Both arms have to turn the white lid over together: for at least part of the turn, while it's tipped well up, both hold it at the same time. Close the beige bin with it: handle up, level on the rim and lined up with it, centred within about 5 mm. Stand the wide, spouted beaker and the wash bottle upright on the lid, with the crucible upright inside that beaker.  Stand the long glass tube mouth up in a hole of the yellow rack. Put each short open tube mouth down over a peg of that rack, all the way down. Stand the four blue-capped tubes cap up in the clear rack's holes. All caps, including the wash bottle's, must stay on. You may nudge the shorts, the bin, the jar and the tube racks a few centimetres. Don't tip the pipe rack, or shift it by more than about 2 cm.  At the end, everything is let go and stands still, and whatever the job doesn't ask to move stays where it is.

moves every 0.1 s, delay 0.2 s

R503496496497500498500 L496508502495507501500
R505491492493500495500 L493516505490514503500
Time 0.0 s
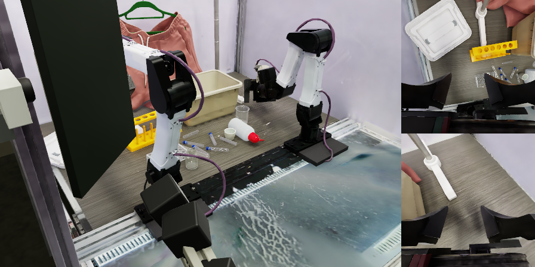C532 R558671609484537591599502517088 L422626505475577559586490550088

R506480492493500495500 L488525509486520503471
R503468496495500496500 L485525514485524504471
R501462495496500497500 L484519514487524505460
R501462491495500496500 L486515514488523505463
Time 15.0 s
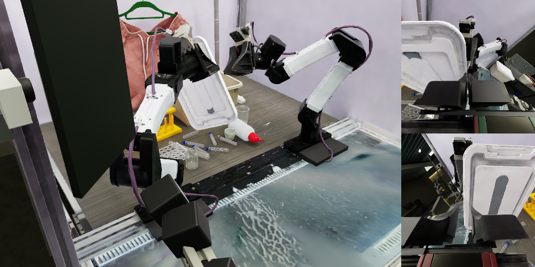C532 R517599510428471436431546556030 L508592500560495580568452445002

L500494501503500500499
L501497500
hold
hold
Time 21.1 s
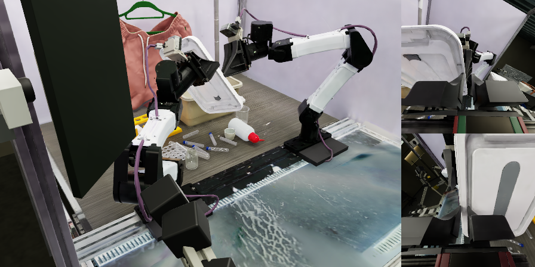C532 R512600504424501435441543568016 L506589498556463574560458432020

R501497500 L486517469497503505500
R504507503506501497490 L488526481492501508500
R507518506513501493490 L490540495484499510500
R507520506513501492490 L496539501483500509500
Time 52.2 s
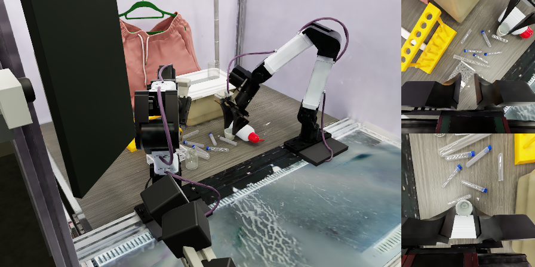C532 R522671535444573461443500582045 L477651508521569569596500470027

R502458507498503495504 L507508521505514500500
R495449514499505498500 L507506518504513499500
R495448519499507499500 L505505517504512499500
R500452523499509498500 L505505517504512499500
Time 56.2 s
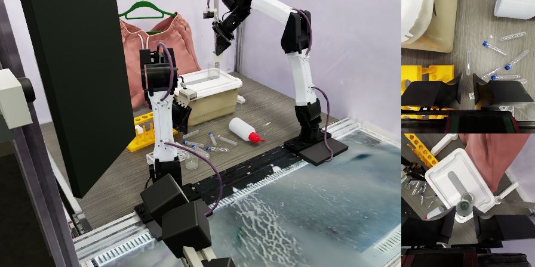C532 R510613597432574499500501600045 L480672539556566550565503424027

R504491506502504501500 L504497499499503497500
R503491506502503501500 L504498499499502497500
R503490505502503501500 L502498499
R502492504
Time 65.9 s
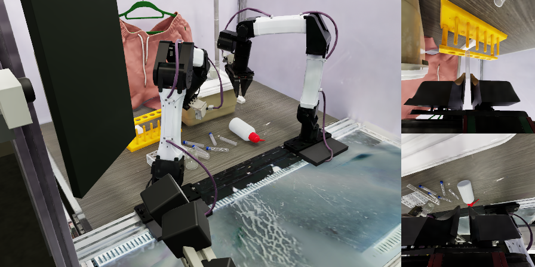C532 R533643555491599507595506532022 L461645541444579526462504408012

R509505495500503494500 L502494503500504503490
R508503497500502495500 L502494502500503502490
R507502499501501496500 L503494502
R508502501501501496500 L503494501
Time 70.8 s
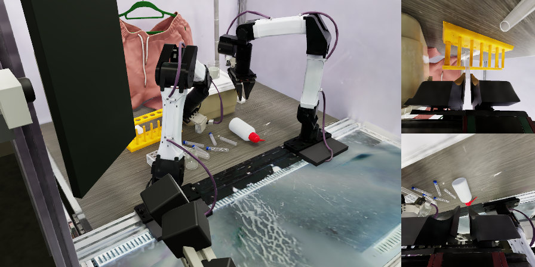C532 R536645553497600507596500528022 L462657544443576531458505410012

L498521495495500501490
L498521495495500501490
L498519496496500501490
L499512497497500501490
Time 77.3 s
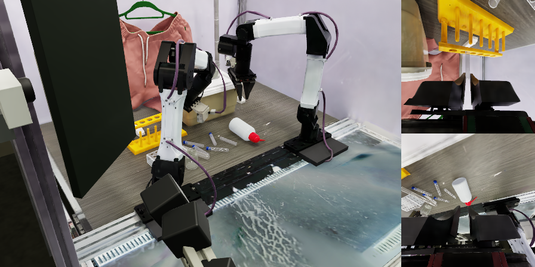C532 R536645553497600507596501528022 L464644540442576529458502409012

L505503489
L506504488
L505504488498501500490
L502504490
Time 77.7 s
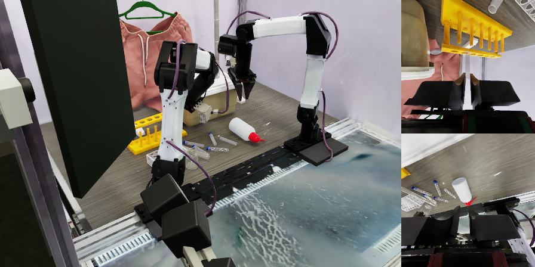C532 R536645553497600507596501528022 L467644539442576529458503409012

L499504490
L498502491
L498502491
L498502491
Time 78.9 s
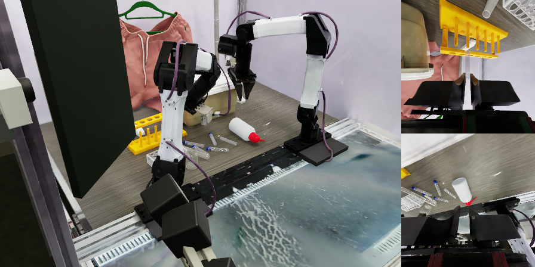C532 R536645553497600507596501528022 L468645536442576529457502410012

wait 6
L500503502
L499504502
L500506502
L500507502
L500509502
L499510502
L500511502
L500511503
L500512503
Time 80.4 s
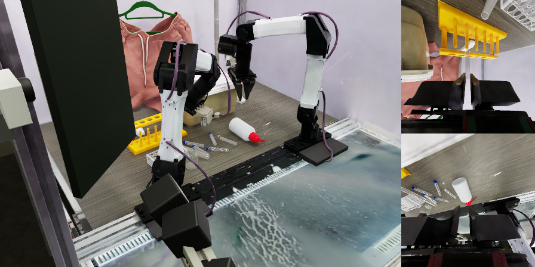C532 R536645553497600507596501528022 L467646536442577528457501410012

L500512503
L500514503
L500516503
L500517503
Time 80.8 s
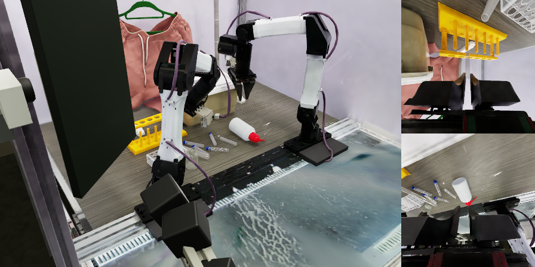C532 R536645553497600507596501528022 L467647536442577528457502410012

L499516502
L499512503
L500509503
L500507503
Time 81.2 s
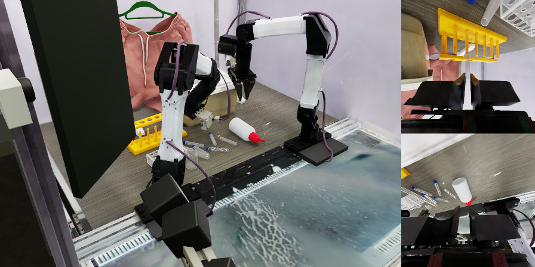C532 R536645553497600507596501528022 L467649535442577528457501410012

L500507503
L499507502
L500507502
L500505501
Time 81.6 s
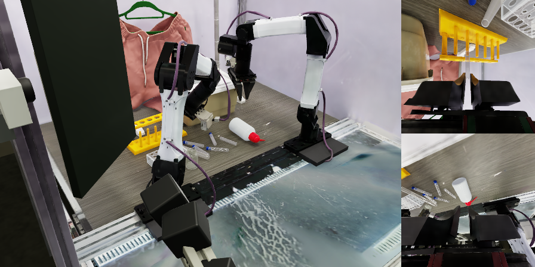C532 R536645553497600507596501528022 L468650536442577529457502410012

L500502501
hold
hold
hold
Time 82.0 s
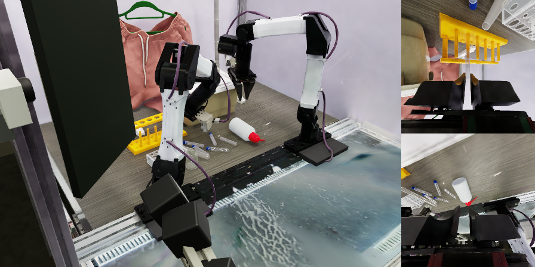C532 R536645553497600507596501528022 L468652536442577528457501410012

L501506502501500500490
L502513504502500499490
L502520504
L501523504
L501524502501500500490
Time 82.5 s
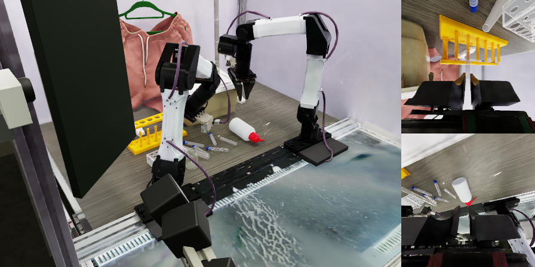C532 R536645553497600507596501528022 L468654536442577529457502410012

L500523500500500500490
L500515500
L500507501
L501501502
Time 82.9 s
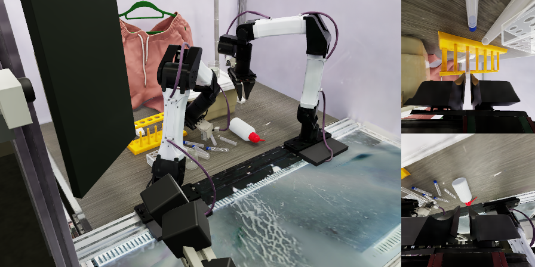C532 R536645553497600507596501528022 L468662536442577528457500410012

L501499502
hold
hold
L500499501500500500514
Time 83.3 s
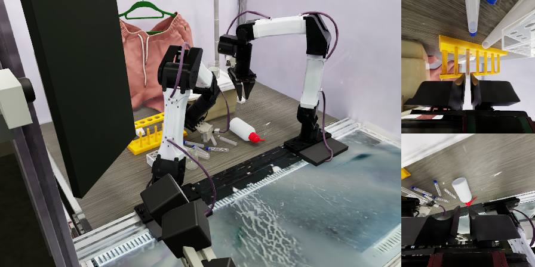C532 R536645553497600507596501528022 L468663536442577528457501410012

L500499501500500500513
L500499501500500500512
hold
hold
hold
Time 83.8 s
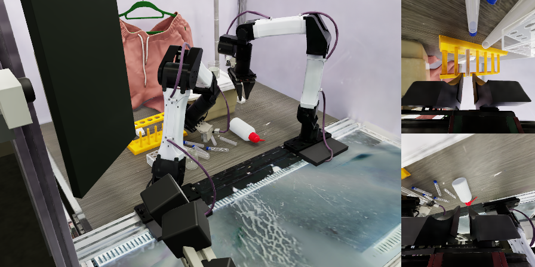C532 R536645553497600507596501528022 L468663536442577528457501410024

hold
R504486497499501503500
R507471495499501506500
R508469495499501507500
R510471497498493505504 L506496496500499500500
R511480498496484500500 L511493490499498500500
R510489500495477497500 L515490487
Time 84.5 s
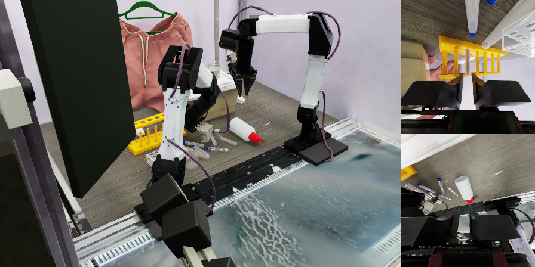C532 R536639552492599507596506528022 L468663536442577528457501410024

R508495501494473495500 L518489485
R507500500494470494500 L519488485499499501500
R506502500494469494500 L518487486
R506503499496472496500 L497487487500494501500
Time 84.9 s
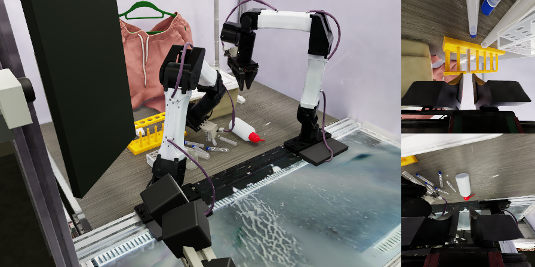C532 R536635553492600503587506548025 L473660534443577528457501410024

R506504498496475497500 L475487487500490501500
R506504498497478497500 L457488486500486501500
R505503498497484498500 L460488488500487501500
R503505497497484498500 L459485486501487501500
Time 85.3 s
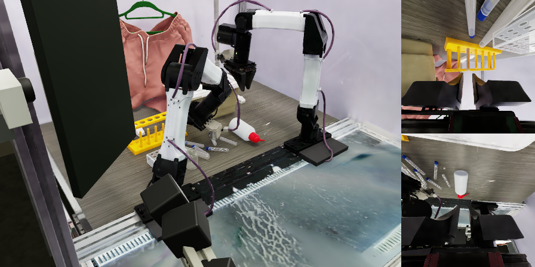C532 R537636553495600499574505568025 L472659532441577525461500408024

R502506495497483498500 L460484485501487501500
R501508494497481498500 L454482484501486500500
R501508495497485498500 L460484485501488500500
R500510494497485498500 L461483485501488500500
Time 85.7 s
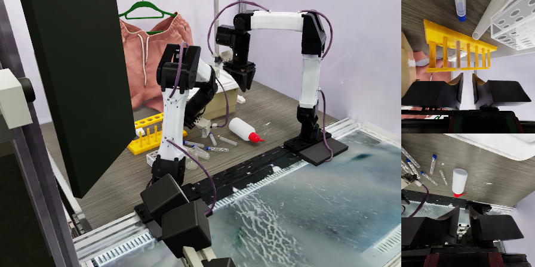C532 R537637553496600498565504576025 L462658531439577518471499404024

R499513493498484497500 L462483486501489500500
R498516490497482497500 L456483485500487501500
R500515491497485497500 L463483488500489501500
R499518492498486497500 L464481490501489500500
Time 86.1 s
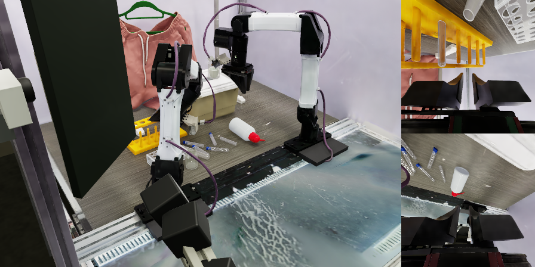C532 R536638552498600496554504584025 L450656528437577510484500401024

R497519491498486497500 L464481490501489500500
R494522488498483497500 L457481488501487500500
R495520490498486497500 L463484488500489501500
R494521489498487496500 L465486488499490501500
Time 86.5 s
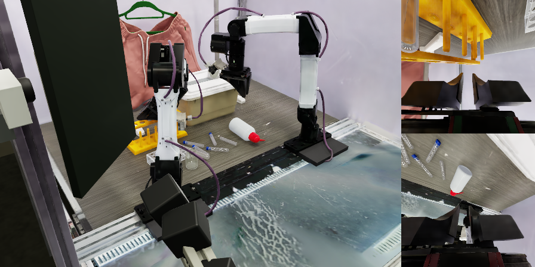C532 R535642549501600495540504592025 L436652526436577501500501400024

R492522487498487496500 L465488489499490500500
R490525484498486495500 L458488488498488500500
R493522486498488496500 L464491489498489500500
R491523485499489496500 L464494489497490500500
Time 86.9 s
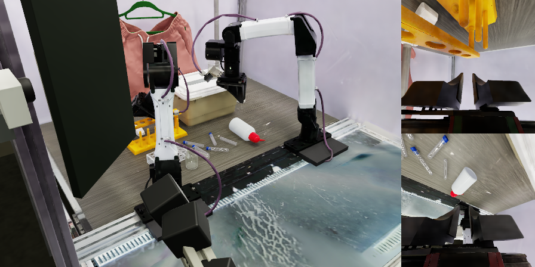C532 R532646545505600494528504596025 L425648524436577496512504401024

R488524482499489495500 L466494489497490500500
R483528477499487494500 L459492489497488500500
R486524482499489495500 L465493489498490500500
R481521482500494497500 L479496490497494500500
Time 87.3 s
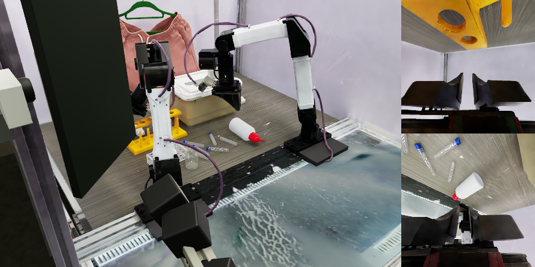C532 R528652540509599494519504598025 L415647522437577489522504402024

R477518481500499499500 L495498492496498500500
R471521476501502498500 L501498495496500500500
R478519479500503498500 L501498496
R479520479501504497500 L501498497
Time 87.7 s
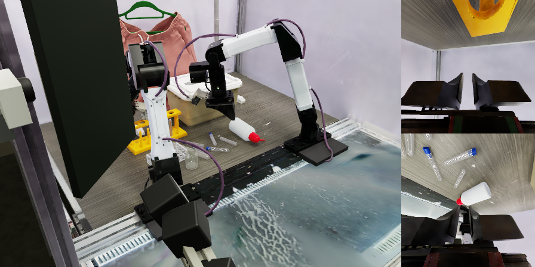C532 R521659533514599494510504599025 L407646520438577484530503405024

R477518480501505498500 L501497497
R471519477501505499500 L500497498
R478517479501504498500 L500497498
R483516483501504497500 L500498499
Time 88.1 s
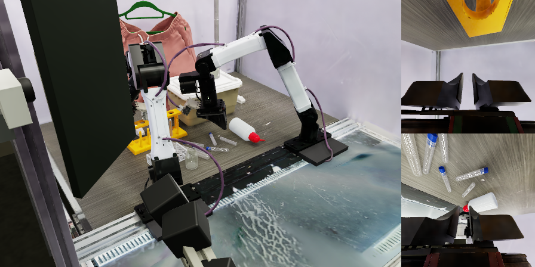C532 R514664527516599495511503599025 L407646519439577483530502405024

R486512487501505498500
R486510489501505499500
R491510489501505498500
R494509490501504497500
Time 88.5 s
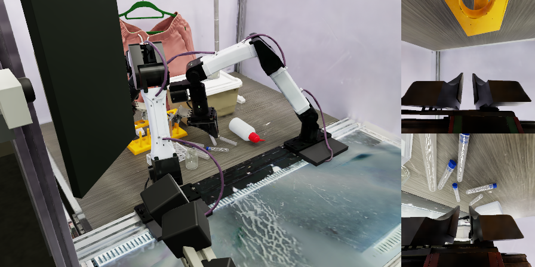C532 R507669522516599496513502599025 L408645519439577482530501404024

R495508492501504497500
R497506494501504497500
R499505495501503497500
R500505495501503496500
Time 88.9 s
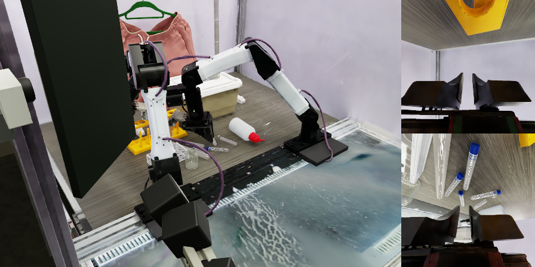C532 R503672519515599496515502599025 L407645519438576482530501404024

R500505494501503496500
R503505495501502496500
R506503497501502496500
R508501499501502496500
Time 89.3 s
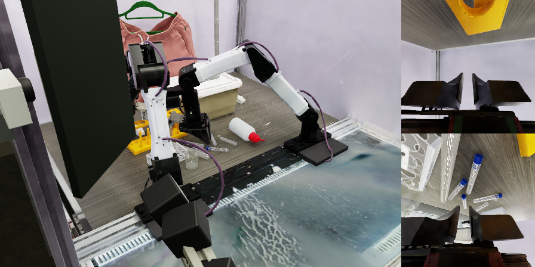C532 R500673518515599496516501599025 L407645519438576482530501404024

R507501500501502496500
R507501500500502496500
R507501500500502496500
R507501500500501497500
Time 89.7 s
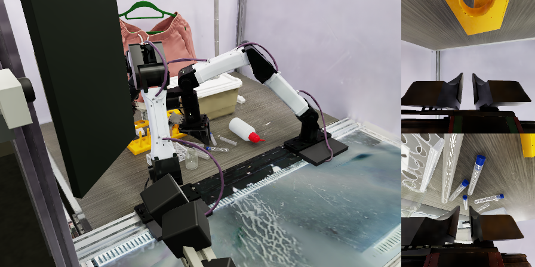C532 R500674517515599496516501599025 L407645519438576482530501404024

R505501501
R503501501
R503501501
R502501501
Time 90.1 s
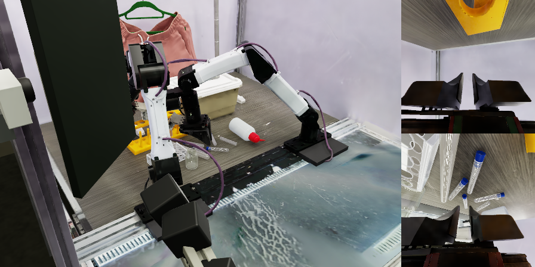C532 R501674517517598496517501598025 L407645519438576482530501404024

R502501500
R502501500
R502501501
R502501501
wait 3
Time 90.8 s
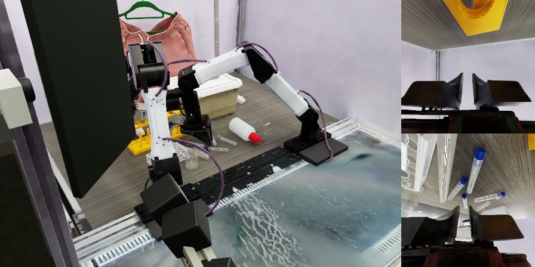C532 R502674517518598497517500598025 L407645519438576482530501404024

hold
R498505500
R498510499500499503500
R498510500
R498511499500498503500
R494506499500498505500
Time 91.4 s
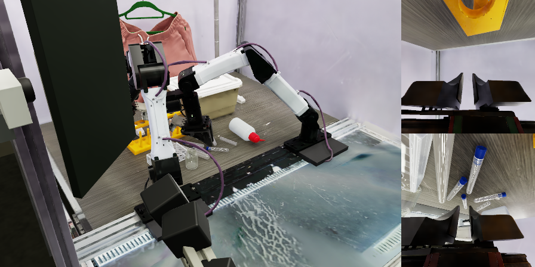C532 R504676517520598497517500598025 L407645519438576482530501404024

R494506498500498505500
R495506498500498504500
R494505498500498504500
R493504498500498504500
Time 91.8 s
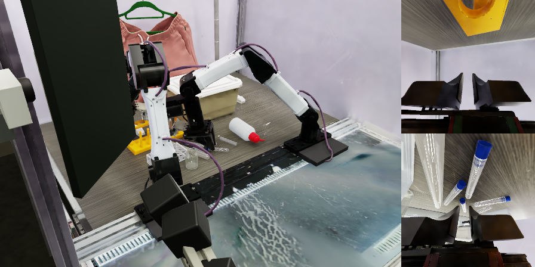C532 R505679517521598497517500598025 L407645519438576482530501404024

R494506498500498504500
R495504498499498503500
R494503498499498503500
R493500498499498504500
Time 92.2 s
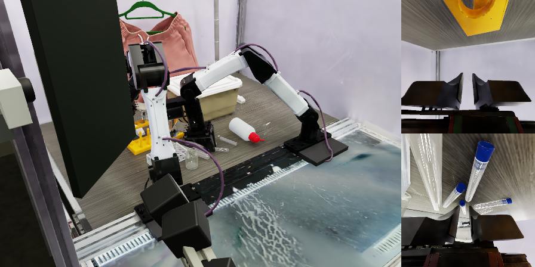C532 R506681517521598497517500598025 L407645519438576482530501404024

R493500498500498504500
R493500498500498503500
R494500498500498503500
R494499498500498503500
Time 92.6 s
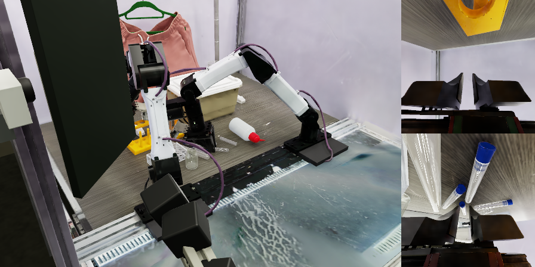C532 R506682517521598497517500598025 L407645519438576482530501404024

R495499498500498503500
R495499498
R495499498
R496499499
